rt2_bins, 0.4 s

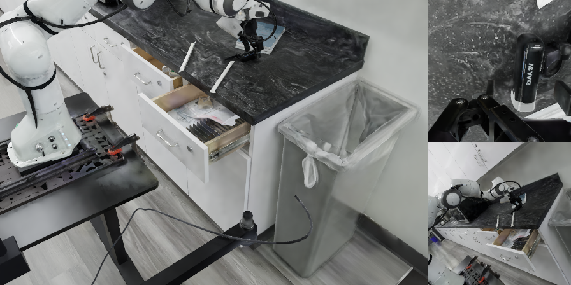R 812 20 26, 23 -4 -97, 8 100 -3, 70. Camera -127 -1060 762, 43 63 -65, 82 -57 0

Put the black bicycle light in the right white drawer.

0 128 128 127 128 128 128 51
